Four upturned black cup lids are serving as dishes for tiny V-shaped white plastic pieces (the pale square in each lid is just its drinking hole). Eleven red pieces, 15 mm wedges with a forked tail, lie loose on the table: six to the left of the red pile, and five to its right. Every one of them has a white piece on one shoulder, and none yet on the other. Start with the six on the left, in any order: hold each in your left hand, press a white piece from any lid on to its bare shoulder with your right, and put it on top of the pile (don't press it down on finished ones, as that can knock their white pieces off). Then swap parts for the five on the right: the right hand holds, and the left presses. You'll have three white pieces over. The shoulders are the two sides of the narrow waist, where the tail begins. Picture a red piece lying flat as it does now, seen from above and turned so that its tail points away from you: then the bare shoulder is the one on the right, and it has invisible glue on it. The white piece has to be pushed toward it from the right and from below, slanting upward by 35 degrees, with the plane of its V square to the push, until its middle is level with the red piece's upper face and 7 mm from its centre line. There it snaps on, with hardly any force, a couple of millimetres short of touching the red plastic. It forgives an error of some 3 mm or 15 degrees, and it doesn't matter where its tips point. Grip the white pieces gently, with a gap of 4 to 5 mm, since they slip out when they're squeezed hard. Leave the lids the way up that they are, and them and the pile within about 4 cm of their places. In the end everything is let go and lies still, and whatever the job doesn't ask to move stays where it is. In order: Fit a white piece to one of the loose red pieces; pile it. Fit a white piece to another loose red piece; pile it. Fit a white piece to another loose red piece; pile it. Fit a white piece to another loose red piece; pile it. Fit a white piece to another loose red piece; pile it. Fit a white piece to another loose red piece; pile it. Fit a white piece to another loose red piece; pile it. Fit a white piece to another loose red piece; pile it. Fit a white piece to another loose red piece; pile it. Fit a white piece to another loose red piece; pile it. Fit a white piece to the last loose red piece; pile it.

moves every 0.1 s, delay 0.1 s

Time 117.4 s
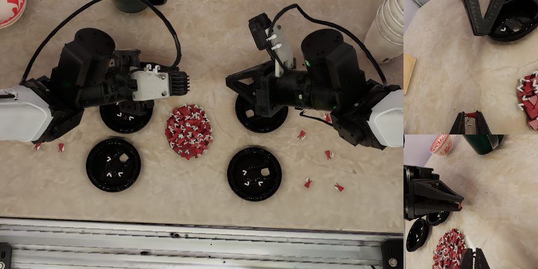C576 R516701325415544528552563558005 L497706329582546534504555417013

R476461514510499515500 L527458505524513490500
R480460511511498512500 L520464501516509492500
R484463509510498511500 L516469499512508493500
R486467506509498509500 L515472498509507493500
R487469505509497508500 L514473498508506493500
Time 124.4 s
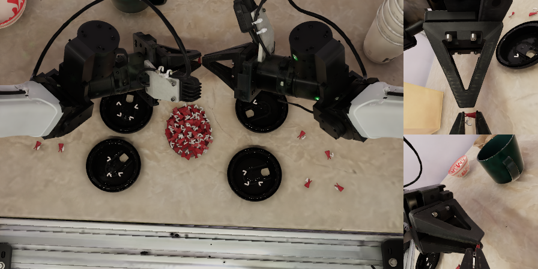C576 R507693330410531531544563564005 L504696330589532533500571430013

R497502500
R496502501
R496501501
R495501501
R497500501
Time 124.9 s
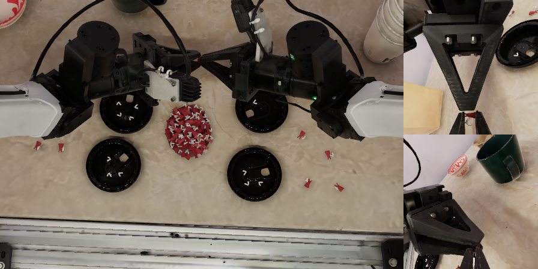C576 R506693330410531531544563564005 L504696331589532533500571430013

R498500500
hold
hold
R500499500500500501516
R500499500500500501516
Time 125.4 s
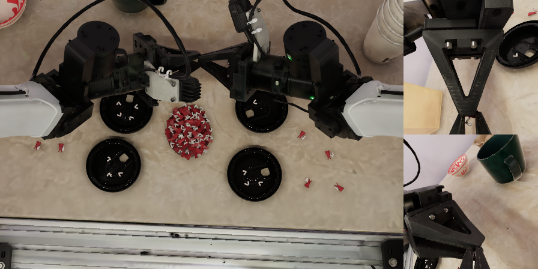C576 R505693330410531531544563564009 L504696330589532532500571430013

R500499500500500500511
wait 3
R503501499
R505500498
R513499493496501499500 L501499501499499499500
R520498488492502498500 L501499500498499500500
R526500478482505494500 L500500497489496501500
R528500471474507491500 L499501494481493501500
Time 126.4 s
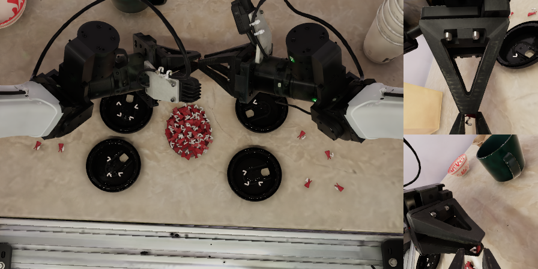C576 R507693328411533531545566561020 L504696330589533532500570429013

R527506464465511487500 L498501489467487503500
R527517458459514483500 L497498487457481505500
R527529451455517478500 L495499485450474508500
R528533450453519475500 L492504483445470511500
R530529453457523473500 L488513479443466515500
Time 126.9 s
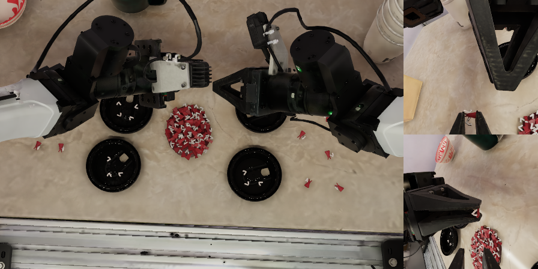C576 R513693314421556524561576524020 L506693326582549529512535407013

R530522456461525472500 L484520477443463518500
R532520455465527470500 L480522475446460520500
R535520454468528468500 L478520473450458522500
R537520455472529467500 L477521473454456525500
R540521455476530465500 L476524473457454527500
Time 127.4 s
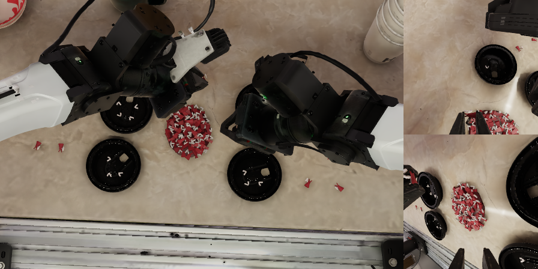C576 R517697299446583513580556478020 L506691319562575522548487413013

R541525458481529464500 L474529473460453530500
R541530462484527463500 L470532471463452533500
R540531471488522467500 L469530472470454533500
R537527479492518472500 L469525473476457533500
R533521488495513479500 L469527478482466530500
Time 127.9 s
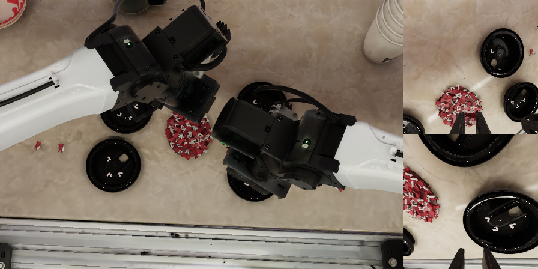C576 R523704285477597507584523450020 L505695312531594512586478453013

R527515493496508484500 L470529483486474527500
R521511496497505488500 L470534488489483523500
R518509497498503490500 L473536491492489520500
R517507497498502491500 L477531493494493516500
R517506497499502492500 L481526495496496514500
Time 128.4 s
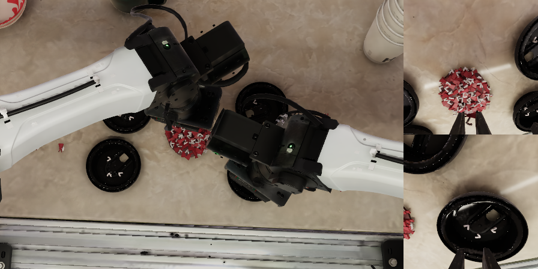C576 R525707284485599506582516445020 L500704308510599505596491474013

R516505497499501492500 L484519495497497511500
R516505497499501492500 L485516496497498510500
R516505497498501492500 L486515496498499510500
R516505497498501492500 L486515496498499510500
R514504497498501493500 L486514496498499510500
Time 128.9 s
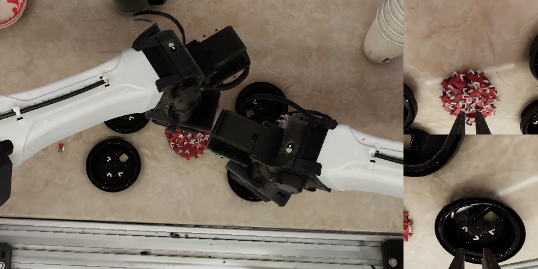C576 R527707284487599506582514444020 L500706308508600504597493475013

R510503498499501495500 L486513496498499509500
R506501499 L487511497498499509500
R503500500 L487510497498499509500
L487510497498499509500
L488510497498499508500
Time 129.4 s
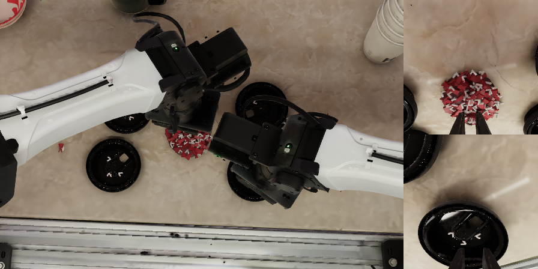C576 R529708283492600505582509444020 L499708308505600503597496475013

L490506497499499505500
L495501499
L498500499
hold
hold
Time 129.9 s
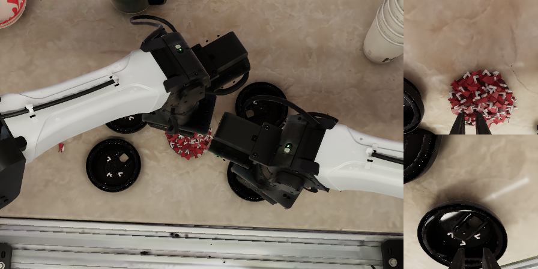C576 R529708283492600505582509444020 L496709308500600502597500476013

hold
L500500499500500500509
L500500499500500500509
L500500499500500500507
hold
hold
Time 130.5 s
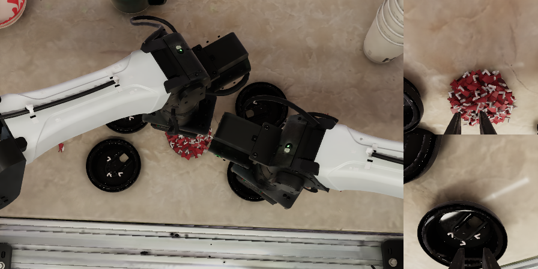C576 R529708283492600505582509444020 L496710307500600502597501476021

hold
R499501500 L500495501
L500492501
R500502500499500499500 L500482501
R501503500 L500473501
R501503500 L497470502501497498500
R500503500499500498500 L493471502502494497500
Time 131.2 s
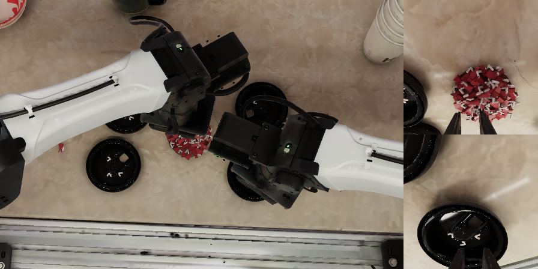C576 R529708283492600505582509444020 L496707307498600501597502477021

R500503500 L479478500502486497511
R500503500 L467483499503479496511
R500503500499500498500 L458488499504472494508
R500503500 L456490506506467492500
R500503500 L457491510507464490500
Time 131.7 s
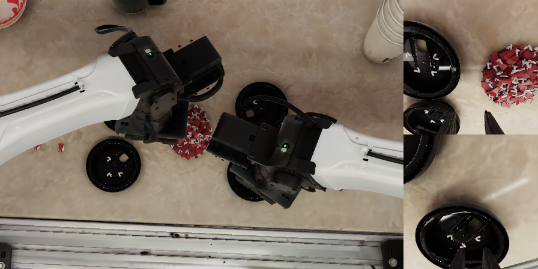C576 R529709283493600504582508444020 L481705302497600500600503498032

R501503500499501498500 L459492511508462489500
R501502500 L459494510508462489500
R501503500 L459495509508462490500
R501503501 L459496509508462490500
R501503501499501498500 L458497509507462490500
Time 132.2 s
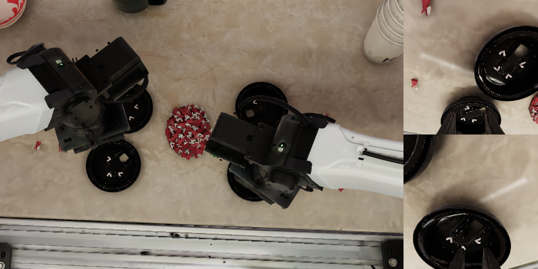C576 R529710283494600504582507443020 L460705301502600505591496541032

R501503501 L457498509507463491500
R501503501 L456499508506463491500
R501503501 L459504506504466493500
R501503501 L461509504502469495500
R501503501499501498500 L471514503498476498500
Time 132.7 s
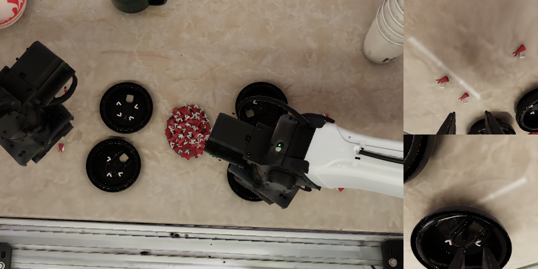C576 R529710283495600503582506443020 L441707300504599510564490576032

R501503501 L480518501496482500500
R501503501 L490515502496490501500
R501503501 L495516500495494502500
R501503501 L498512501496497501500
R501503501 L499509501497498501500
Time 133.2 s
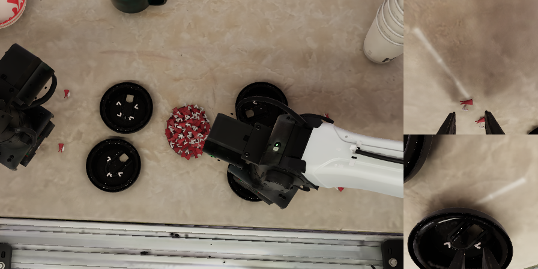C576 R529711283496600503582505443020 L435712299500600505553496584032

R501503501 L499506502
R501503501 L499507502498498500500
R501503501 L499506502
R501503501 L499505502
R501503501 L499504502
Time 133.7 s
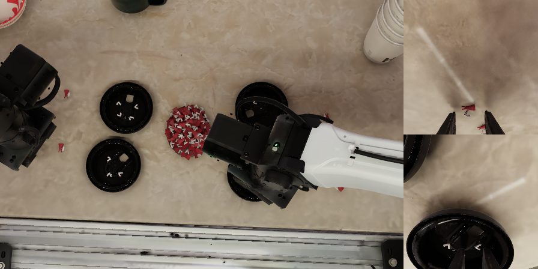C576 R529712283496600503582505443020 L435713298499600504553497585032

R502503501 L499503502
R502502501 L499503502
L499503502
L500502501
hold
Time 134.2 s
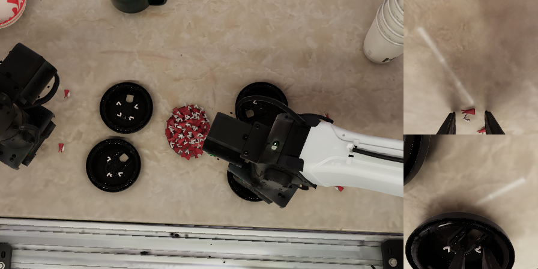C576 R529712284496600503582505442020 L435714299499600503552498586032

hold
hold
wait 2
R502503499499500498500 L499503499499500501500
R502506498 L499506497497500502500
R503507498499500497500 L498507497497500502500
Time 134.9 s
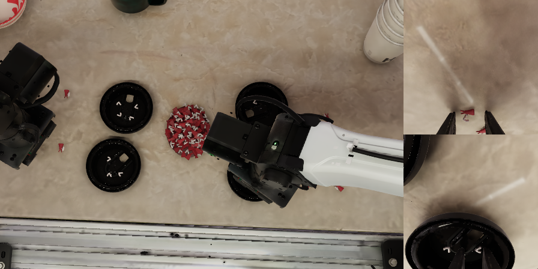C576 R530713284497600503582504442020 L435714299499600502552499586032

R503507498499500497500 L498506497497500502500
R502505499 L499503498
R502505499 L499503498
R502505499 L499503498
R502505499 L499503498
R502505499 L499503498498501501495
R502505499 L499504498498501501495
R502504499 L499504498498501501492
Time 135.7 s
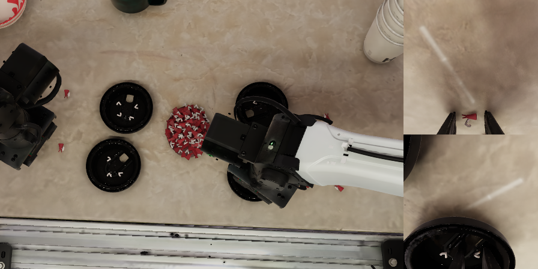C576 R530713284498600502582503442020 L435715298498600501552500586028

R502505499 L499504499499500501495
R502505499499500498486 L499504499499500501484
R502505499499500498486 L499504499499500501486
R502505499499500498493 L499503498498501501491
R503505498 L499503498
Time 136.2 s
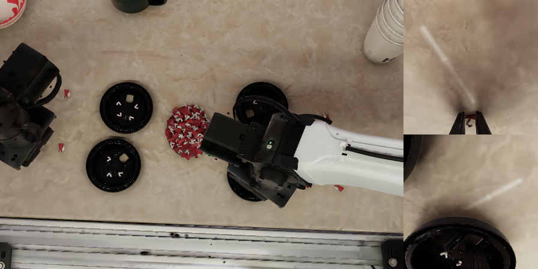C576 R530713284499600502582502442005 L435715299498600501552500586013

R503505498 L499503498
R503504498 L499503499
R502495499500500500500 L500493500500500500500
R501486499 L500484501
R501468499 L500465501
R501450499 L501446501
R499446502500499503500 L504443504503504498500
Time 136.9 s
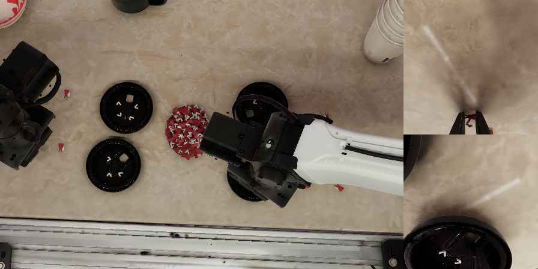C576 R530710284501600501582500442005 L435711299498600499552502586013

R500448503501497506500 L505450501504508497500
R502460507501494511500 L512470500506520495500
R499471512502490515500 L520482503509532493500
R493476519504484522500 L534486513516547489500
R489481523506480527500 L546486521523558486500
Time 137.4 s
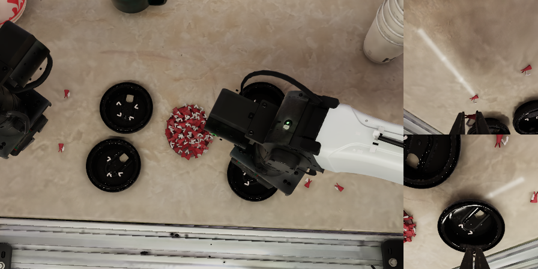C576 R530700288491600502583509444005 L439701301504600505567493574013

R483481526510476530500 L553487526530565485500
R477479529514474533500 L556487527535567486500
R473476530518473534500 L558485530540568487500
R471475531521473534500 L560482532544568488500
R470472532525473534500 L562479534549568489500
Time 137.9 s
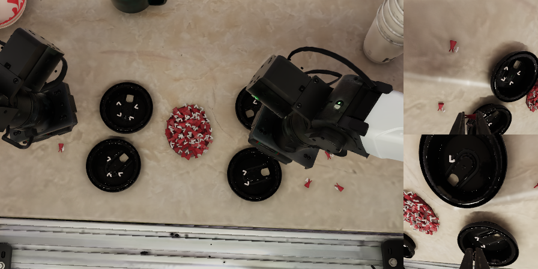C576 R529701299464593507586536464005 L455701309530593521595468506013

R469470533529473534500 L563479534552567491500
R469468534533473533500 L564480533556565493500
R469464535536473533500 L565480532559563494500
R468461536539474532500 L565477532563561495500
R469459536542475531500 L566472532567559495500
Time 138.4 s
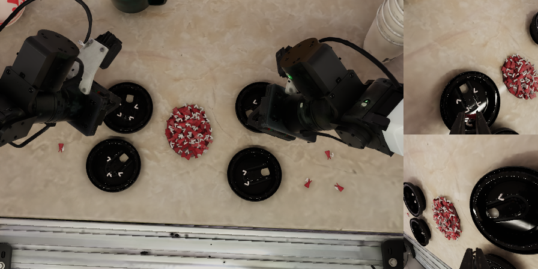C576 R525701310437576518577564498005 L474702318557575533567480429013

R469460536545476529500 L567469532571556495500
R470463536547477527500 L566467529574553495500
R469465534546480524500 L564466526572547495500
R468463532546482523500 L562463525570542494500
R467462526540485520500 L555458522560533493500
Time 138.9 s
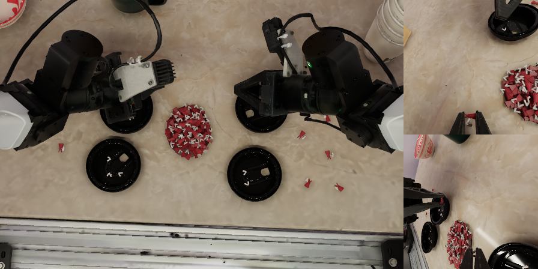C576 R518700323419551528558571539005 L491706325578553533515536408013

R468463521534488517500 L549454521550525491500
R474464514526491513500 L537456513536517491500
R477462511520493512500 L528461508525511492500
R480460508517494511500 L520467504517508493500
R484462506514495510500 L517471502512506494500
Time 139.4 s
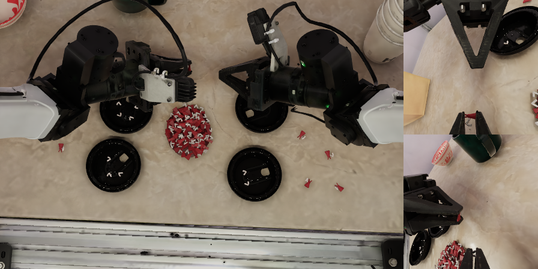C576 R513700328414540531551566555005 L500702330586539533500565424013

R487466503512495508500 L515473502510505494500
R488469502511496507500 L515474502509505494500
R488470502511495507500 L514475501509504494500
R488470502510496507500 L513477501508504495500
R489471501510496507500 L508485500505502496500
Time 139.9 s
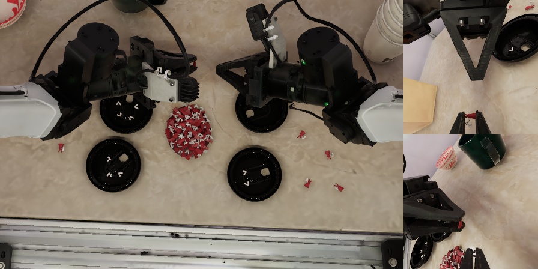C576 R512697329413536532548565559005 L504697330588534533500569428013

R492477500507497505500 L503491500503501498500
R495484497505498504500 L500495501
R497488497503498502500 L499498501
R498491498
R500496499
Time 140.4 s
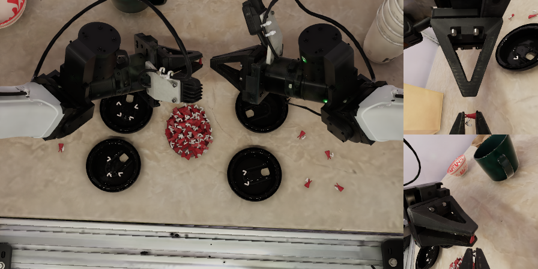C576 R510692329410530531544563565005 L505695330589531532500571430013

hold
R501503500
R501503500
R501503500
R501503500
R501503500
R501503500
R501503500
R501502500
hold
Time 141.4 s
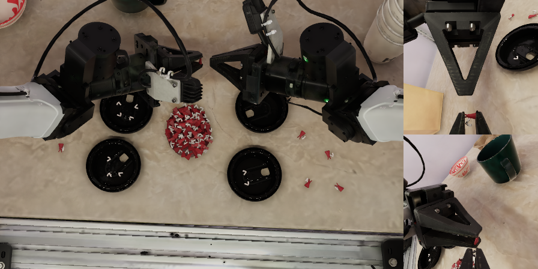C576 R510692329410530531543563565005 L505695330589531532500571430013

hold
hold
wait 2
R499500500
R498501500
R497501500
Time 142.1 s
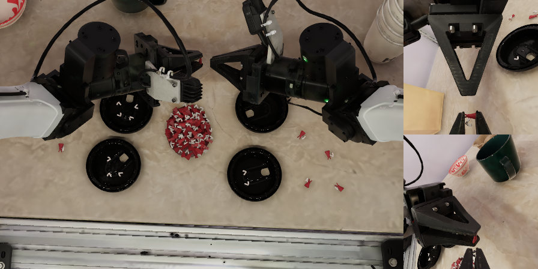C576 R510692329410530531544563565005 L505695330589531532500571430013

R496502500
R496502500
R496503500
R496504501
R496505502
R496505502
R496507502
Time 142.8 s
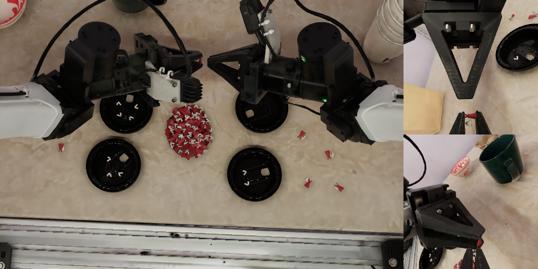C576 R509690329409529531543563565005 L505695330589531532500571430013

R497509502
R498509502
R498510501
R499511501
R499511501
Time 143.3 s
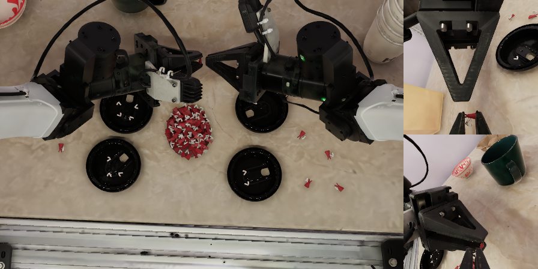C576 R508690329409529531542562566005 L505695330589531532500571430013

R499509501
R499505501
hold
R499498501
R499498501
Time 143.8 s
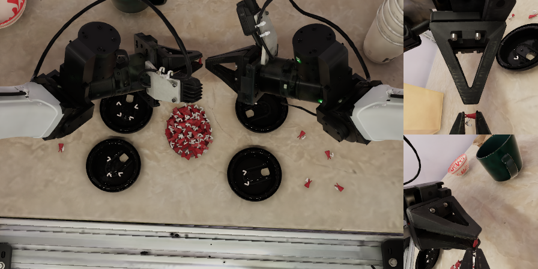C576 R508693329410531531544563565005 L505695330589532533500571430013

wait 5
R500500500
R499500501
hold
hold
R499501500
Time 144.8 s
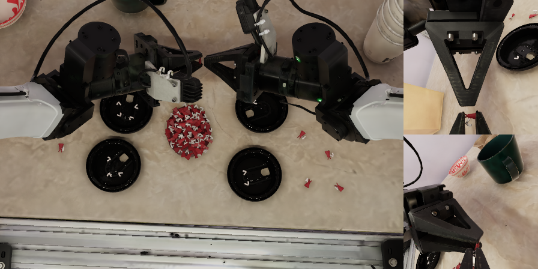C576 R508692329410530531544563565005 L505695330589532533500571430013

R499501500
R499501500
R499501500
R499501501
hold
R498501501
R498501500
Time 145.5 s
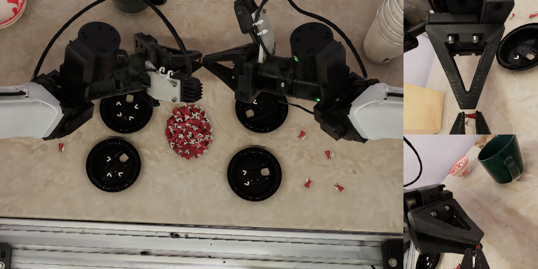C576 R507692329410530531543563565005 L505695330589532533500571430013

R498502500
R497502500
R496502500
R496502501
R496502500
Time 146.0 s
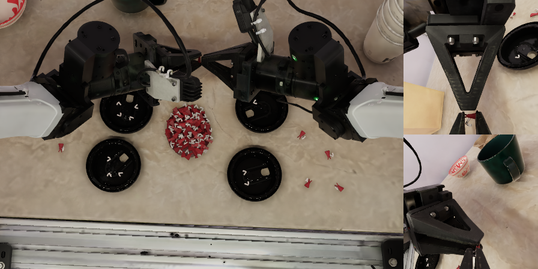C576 R506693330410530531543563565005 L504695331589532533501571430013

R497502500 L501500498
R498502499 L501500498
L501500498
hold
hold
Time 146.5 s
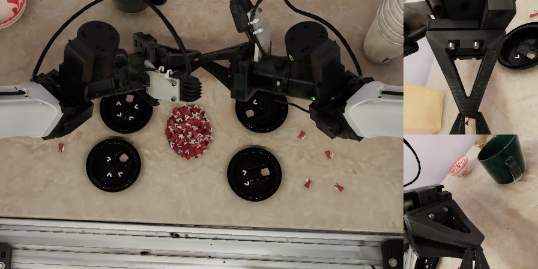C576 R505693330410530531543563565005 L504695330589532533501571430013

R500501499499500500516
R500501499499500500516
R500501500500500500511
hold
hold
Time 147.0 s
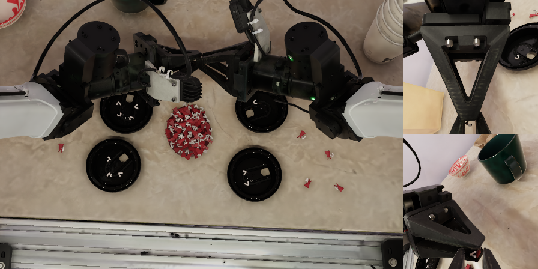C576 R505693330410530531543563564021 L504695330589532533500571430013

hold
R503499499
R505498498
R513497496502500497500
R521495493505499494500 L500500499500500501500
R528497491512496486500 L500501495498501505500
R531496490520493479500 L500501491497501509500
R533500493527489470500 L499503485496502516500
R535510493530485462500 L499504481496503522500
R537517492531480456500 L498507480495504528500
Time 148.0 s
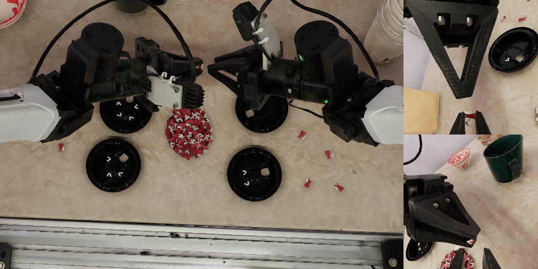C576 R512691326415543531548538579021 L505694325587540529491569428013

R536517493531476454500 L496509480495504532500
R536514492530470454500 L493514478495506535500
R537514490529466453500 L488519475494507537500
R538514488526461453500 L485521473494508539500
R539514485523458453500 L483521472495510540500
